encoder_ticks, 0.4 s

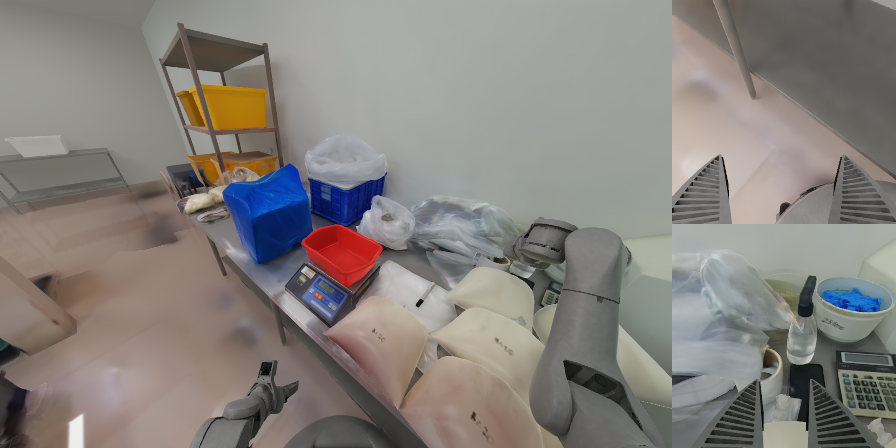R joints -32 -17 32 -112 58 -79 -63, 571 -623 182, 55 -57 -62, -72 -70 1, 49. L joints 84 0 0 -113 0 48 0, 344 232 -226, 51 1 -86, 0 -100 -1, 119. Base. Camera 50 25 623, 86 1 -51, 1 -100 0
1679,1855,2414,769,2711,1150,1328,49,3006,2048,2048,759,2053,2598,2049,119,0,0,2048

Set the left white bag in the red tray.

1684,1850,2416,783,2714,1150,1328,50,3006,2048,2048,759,2053,2598,2049,119,0,0,2048
